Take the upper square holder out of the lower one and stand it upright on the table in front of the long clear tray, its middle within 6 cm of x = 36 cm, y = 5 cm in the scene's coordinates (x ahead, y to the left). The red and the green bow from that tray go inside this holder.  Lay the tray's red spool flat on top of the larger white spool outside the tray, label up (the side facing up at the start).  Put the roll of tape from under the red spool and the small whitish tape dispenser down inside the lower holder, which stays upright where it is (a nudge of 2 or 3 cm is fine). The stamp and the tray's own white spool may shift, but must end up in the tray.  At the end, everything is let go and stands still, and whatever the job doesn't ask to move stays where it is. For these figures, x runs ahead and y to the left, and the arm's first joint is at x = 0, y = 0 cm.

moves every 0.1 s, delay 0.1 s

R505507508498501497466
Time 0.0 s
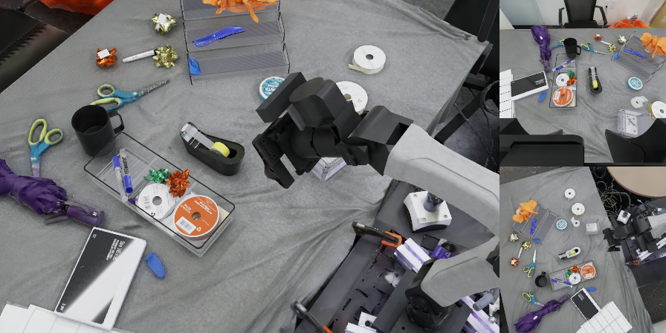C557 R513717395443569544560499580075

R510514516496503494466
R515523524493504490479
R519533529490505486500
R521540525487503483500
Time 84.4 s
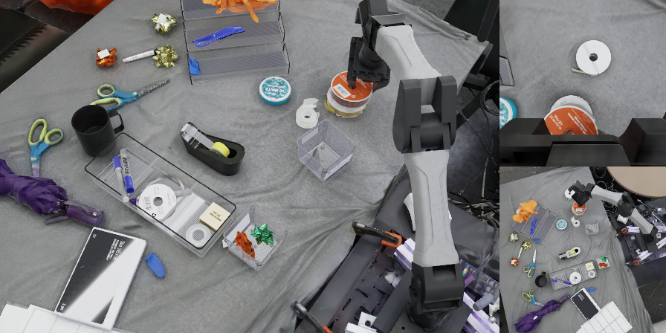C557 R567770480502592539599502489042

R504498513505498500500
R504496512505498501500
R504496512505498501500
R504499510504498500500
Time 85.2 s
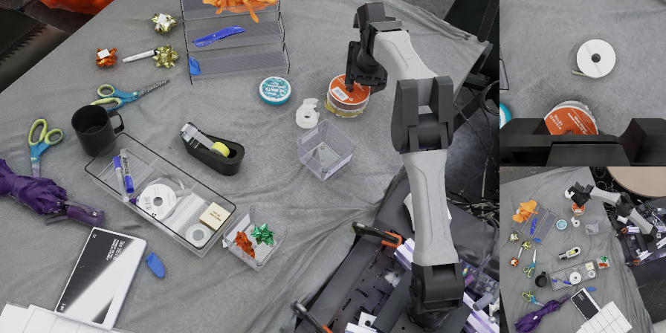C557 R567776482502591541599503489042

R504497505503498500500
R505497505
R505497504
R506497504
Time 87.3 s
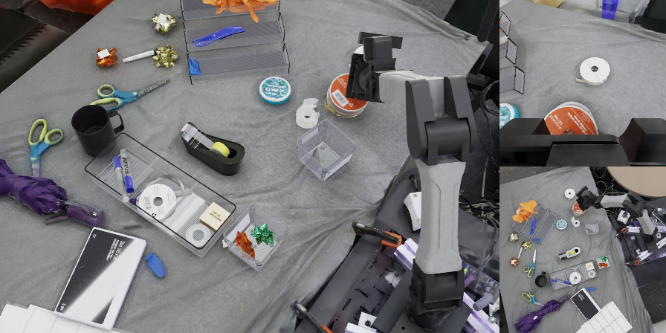C557 R567774480500570571599508491042

R506487503504501495500
R506488501503500495500
R506488501502500496500
R506489500502500496500
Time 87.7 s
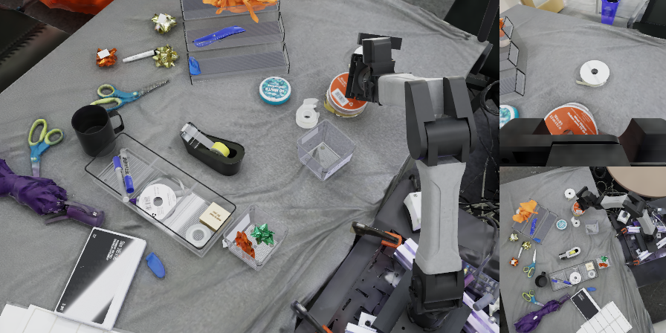C557 R567774481501568574599507492042

R506489500501501497500
R506490501501501497500
R504490501
R502491501
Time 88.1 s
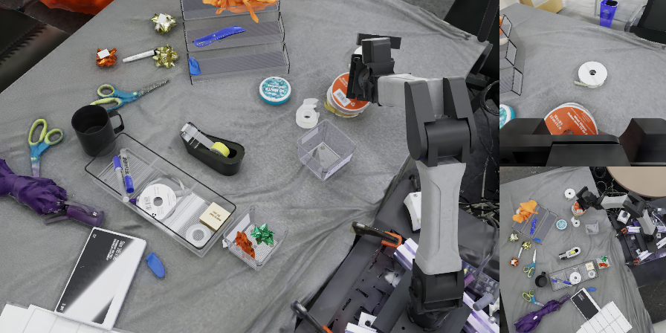C557 R568773480504567574600503492042

R499492501
R498494501
R497497501
R498499501
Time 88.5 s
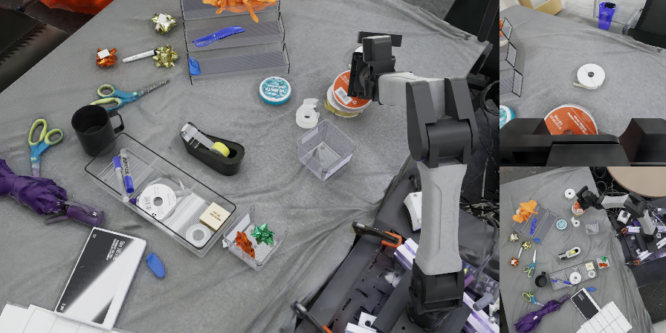C557 R569771480505567574600502491042

R497499501
R498499502
R497498502
R498498503
R498498503
R498498503
R498498503
R498498503
R499499502
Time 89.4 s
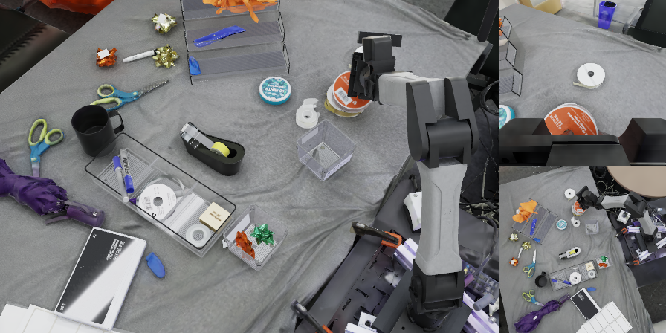C557 R569771480505567574600502491042

hold
hold
hold
R500504500500500501514
R500507500500500500509
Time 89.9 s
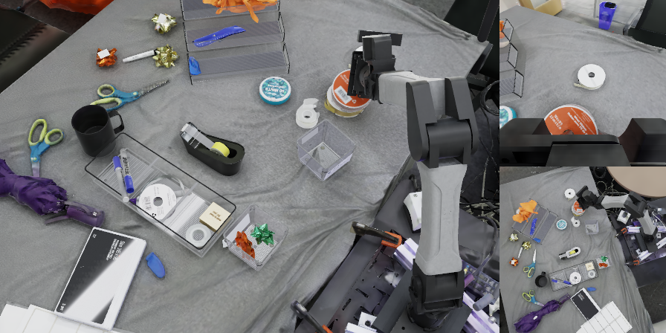C557 R568771481505567574600503491044

R500510501500500500505
R500512501500500500495
R501515502
R501517503
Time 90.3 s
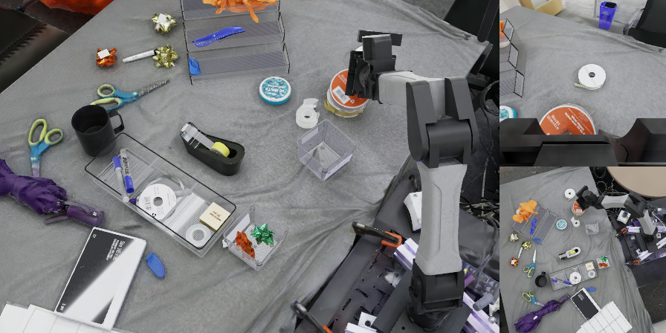C557 R568771481504567574600503492051

R500517504
R500518506
R500518506
R501518507
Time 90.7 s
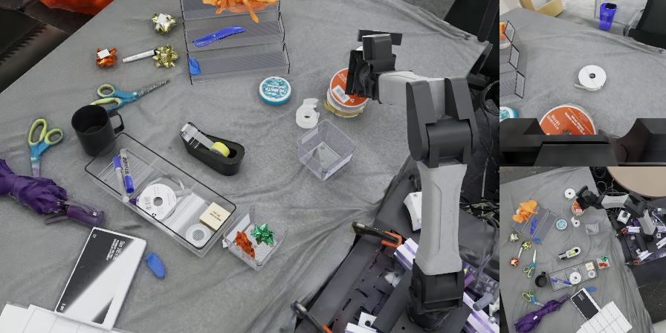C557 R568771481504566575600503492051

R501519504
R501520502
R501521501
R501521500
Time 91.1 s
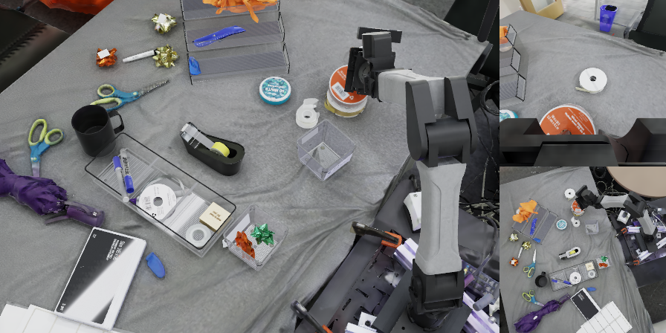C557 R568770483504565576600504492051

R501521500
R501518499
R501510500
R501508498
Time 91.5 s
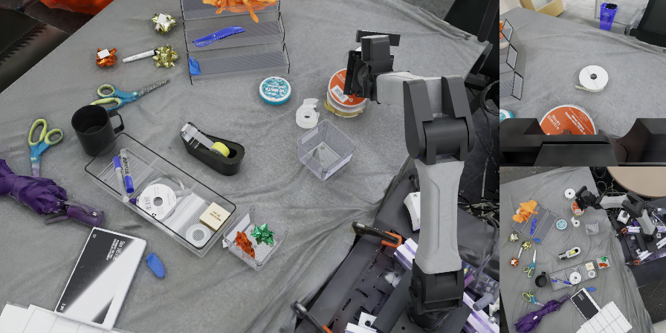C557 R568773483504566575600504492051

R501507498
R501506497
R501505497
R502505496
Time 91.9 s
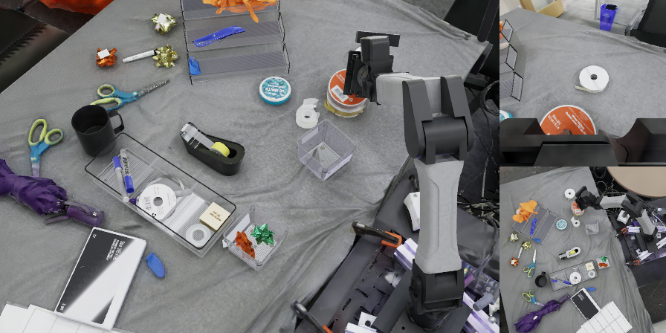C557 R568774484504565576600504492051

R502505496
R501504496
R501504496
R501504496
R501504496
R501504496
R501504497
R501504497
R501504497
R501504497
R501504497
R501504497
R501503497
R501498497496500500500
R500493498493500501500
R500492498489500501500
R500492499487500502500
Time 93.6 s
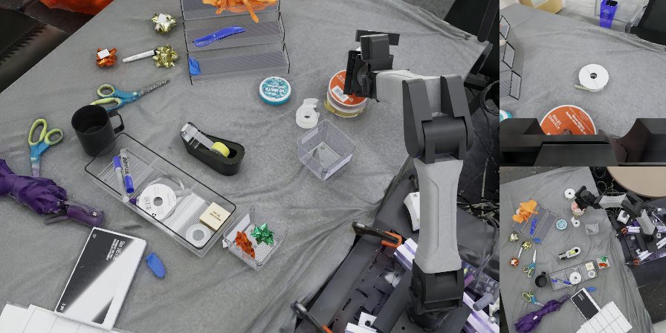C557 R568774484504567574600503492051

R499491500485500503500
R498489501484500504500
R497489500484500504500
R497488499485501505500
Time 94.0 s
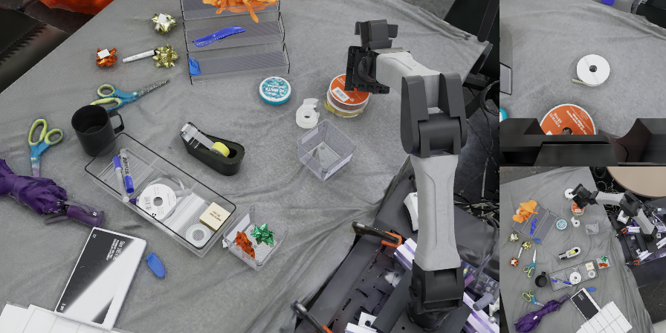C557 R569776483504579561600501491051

R496487498487501505500
R496487499489501505500
R496487500491501504500
R496487501493501504500
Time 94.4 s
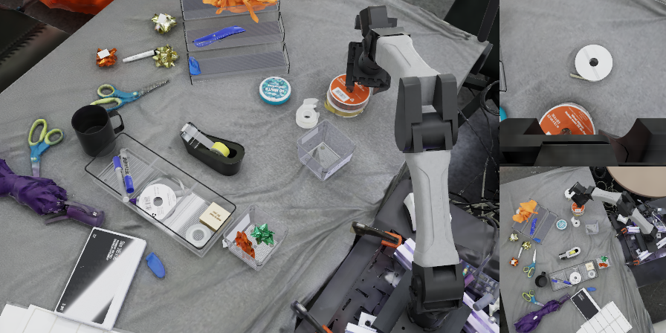C557 R569776483503589546600502491051

R496486501496501503500
R496486501498501503500
R497486503
R497487506503501502500
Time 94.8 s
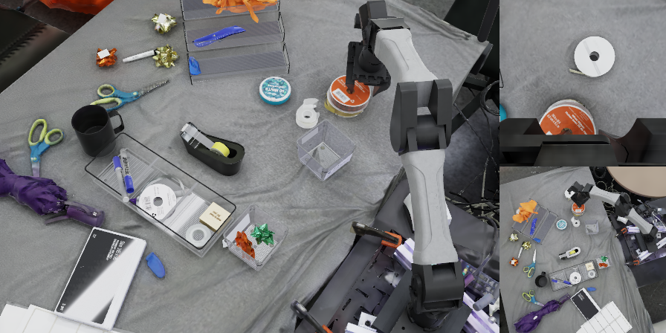C557 R569776481502593536600502491051

R497486509505501502500
R497485511506501502500
R497486512506501502500
R497486511506501502500
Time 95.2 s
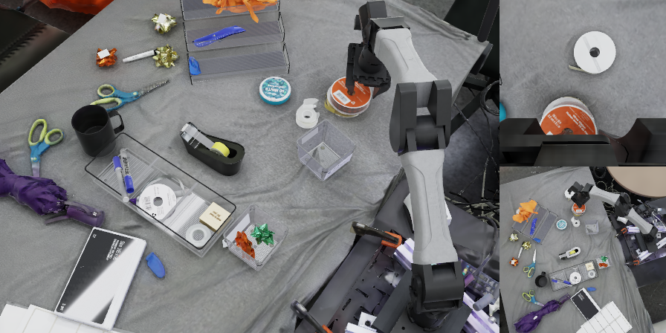C557 R568777480501594534600502490051

R498486511506501501500
R499489509505500501500
R499489509505500501500
R499489509505500500500
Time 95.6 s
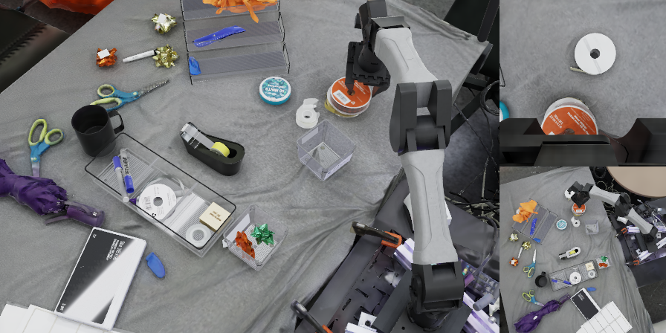C557 R568776481501594535599503490051

R500490508504500500500
R500490507504500500500
R500491505
R500494502
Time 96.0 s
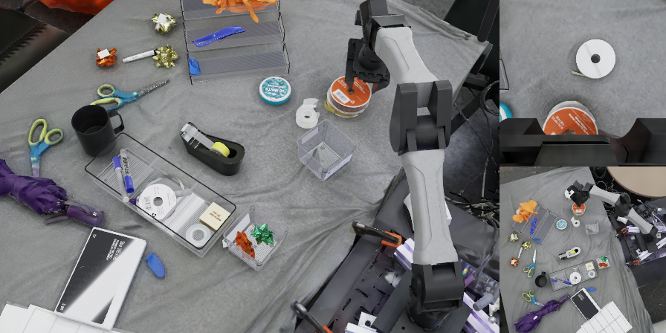C557 R568775483500593538599504490051

R500495499
R500496498
R500498498
R500501497
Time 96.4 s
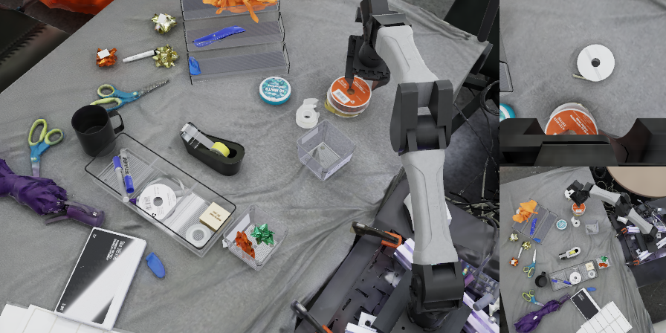C557 R568773484500592540599505490051

R501505496
R501506496
R500505497
R500502498
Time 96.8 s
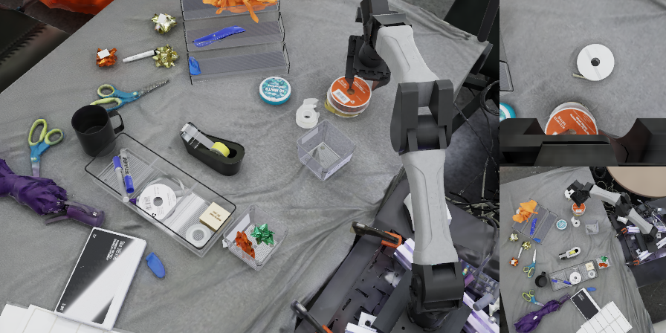C557 R568773483500592539599505490051

hold
hold
hold
hold
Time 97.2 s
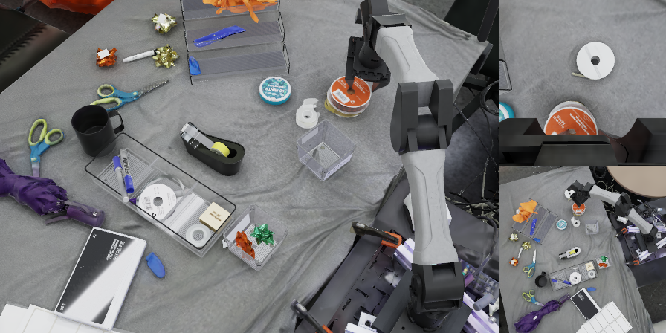C557 R568774483500592539599504490051

hold
R500487501503500500500
R500475501506500500500
R495461498507498501500
R489450499509497501500
R478459493505495500500
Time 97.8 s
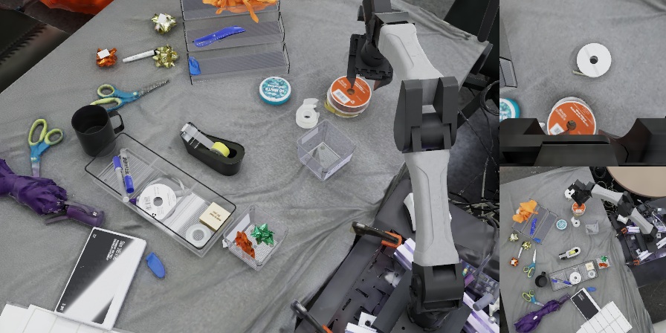C557 R568770481500592540599505490051

R470476483499493499500
R460494473492490499500
R466508471489491498500
R468510465489491498500
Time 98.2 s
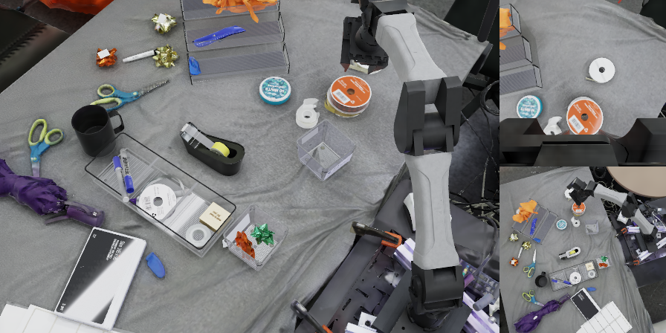C557 R560755480496588547600506496051

R471507464492492498500
R468503462494491498500
R473497475498492499500
R468494480501491500481
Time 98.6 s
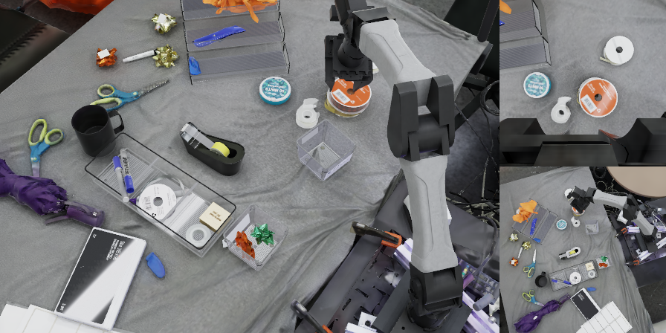C557 R551758468495593537600504503051

R466495480503490500481
R465499475502489500491
R470499481501491500509
R469499482502490500500
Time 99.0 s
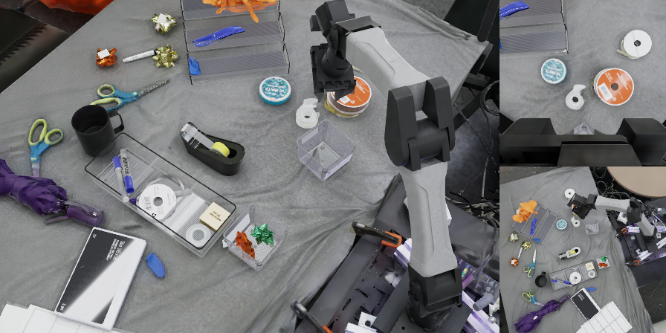C557 R543756460492592537599504511035

R469501480502490500500
R467503472501489500500
R471501479502490500500
R469501480502490500500
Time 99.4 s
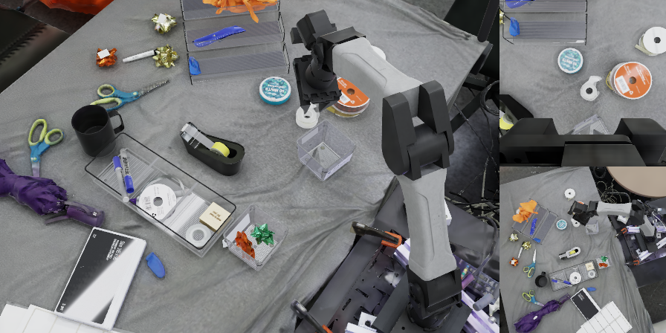C557 R533756451488592536598504521032

R469501479502489500500
R467502474502488500500
R472502477501490500500
R471502477502489500500
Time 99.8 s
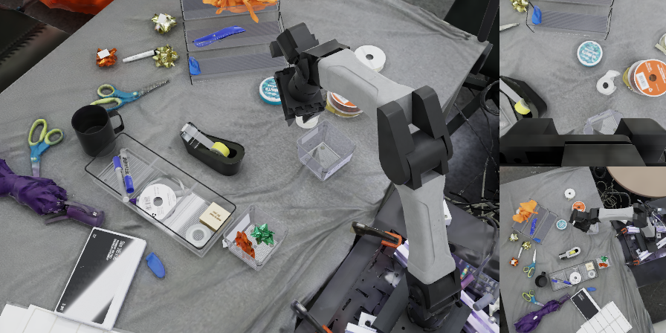C557 R525756444484592536595505530032

R470502478502490500500
R468503473501489499500
R472503478501490499500
R472503476501490499500
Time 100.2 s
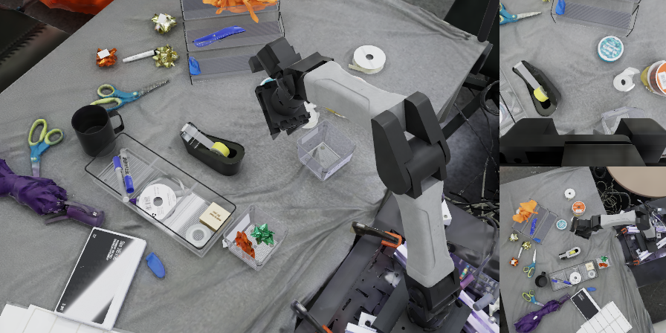C557 R515756435480592535591505541032

R473503476501490499500
R470503472502489499500
R474502477502491499500
R473503476502491499500
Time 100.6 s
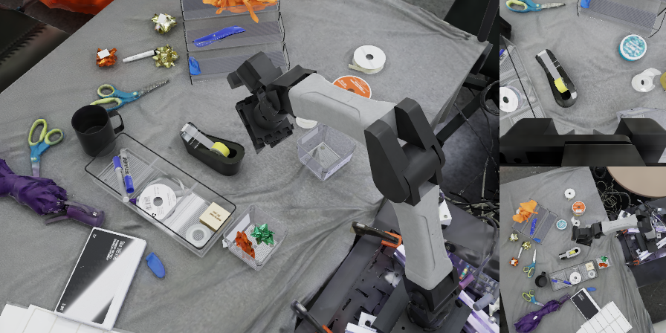C557 R506756426476591533586505551032

R473503476502491499500
R471504474502491499500
R475504477501492498500
R474503476501492498500
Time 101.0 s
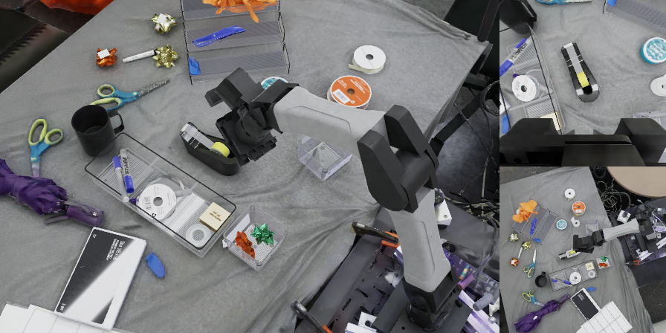C557 R497756417472591531580505560032

R473504476501492498500
R469504474502491498500
R472504478502493499500
R471504479501493499500
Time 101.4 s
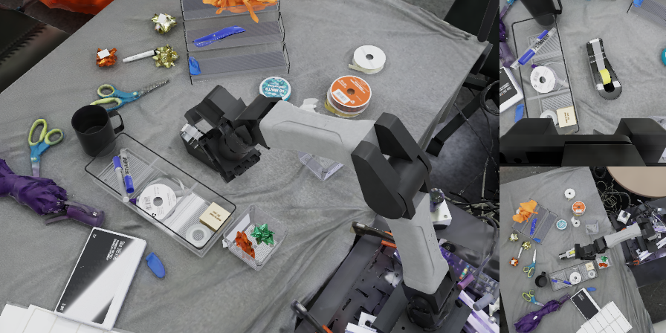C557 R489756408469591528573504568032

R469506480501493498500
R465507477501491498500
R474512481500493496500
R477523476499493494500
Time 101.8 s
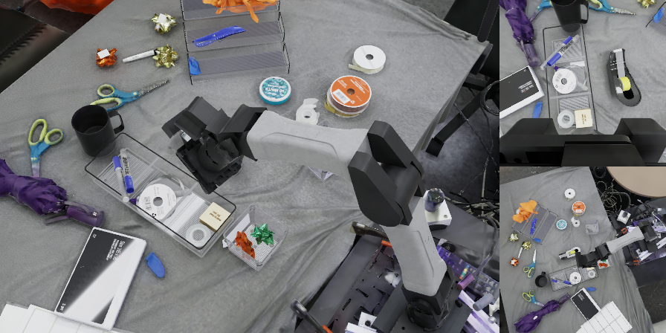C557 R479752401462588528567505574032

R479528476499493493500
R480528478499494493500
R482533482499495494500
R486535488499496494500
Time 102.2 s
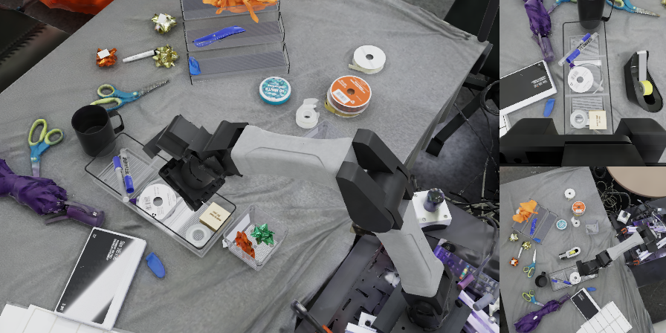C557 R473755393461589524560504580032

R490538494500498495500
R491534498500499496500
R493532498500499497500
R496533498500499496500
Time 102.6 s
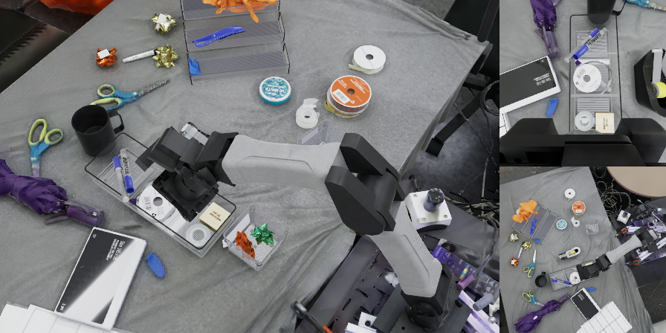C557 R470759391461589523558504581032

R498536497500499495500
R501539496499500494500
R502539496499500493500
R502538496499500493500
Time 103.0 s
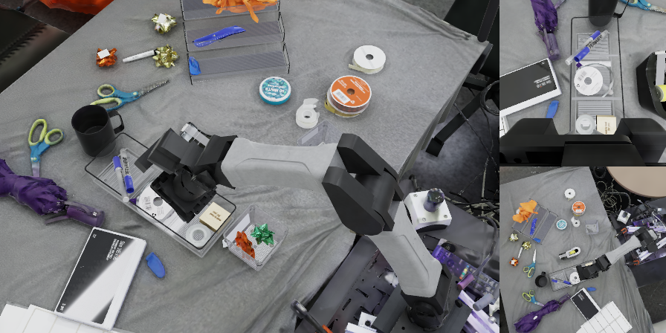C557 R469761391460588524558504581032

R501537496499500494500
R502535496499500494500
R502533496499500494500
R502530496499500494500
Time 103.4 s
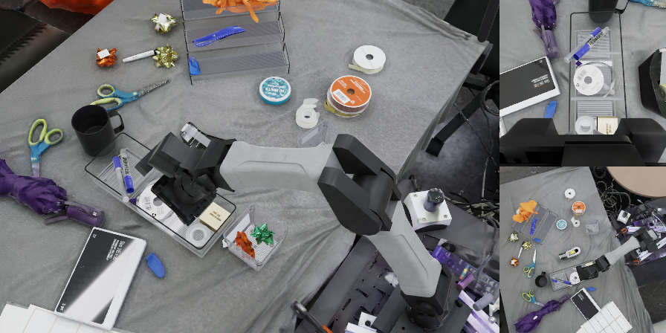C557 R469763391460589524558504581032

R503529496499500494500
R503529496499500494500
R504529496499500493500
R504526496499500494500
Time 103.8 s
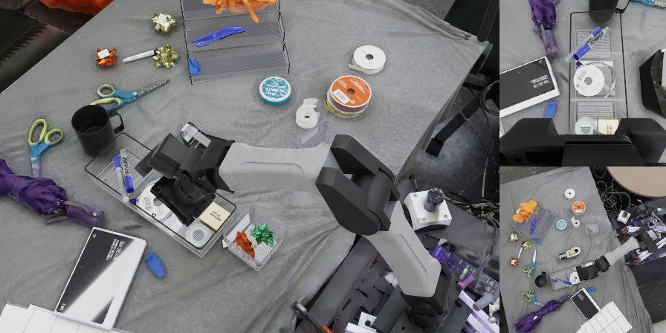C557 R468765391461589524558504581032

R504518497499500495500
R502507499
hold
R499497501
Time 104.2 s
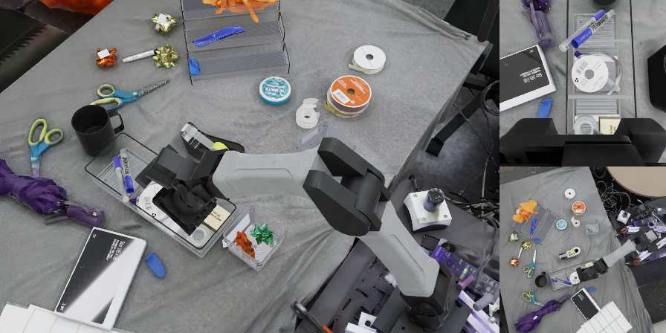C557 R470771390465591523558502581032

R499497501
R499497501
R499497500
R499497500
R499497500
R499497500
R499497500
R499497500
R500498500
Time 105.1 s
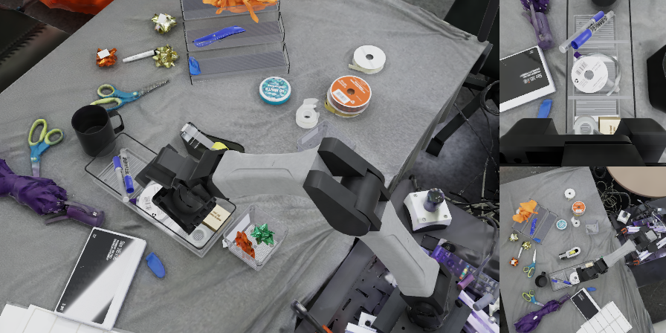C557 R469771390465591523558502581032

hold
hold
hold
hold
